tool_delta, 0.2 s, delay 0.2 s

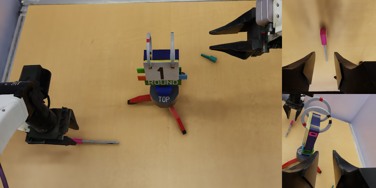R 99 573 395, -100 0 5, 5 -37 93, 29. L -267 794 272, 0 100 0, 7 0 100, 39. Camera 854, -9 90 43, 99 10 0

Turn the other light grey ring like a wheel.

R522491499500500415501 L500500500500500500501
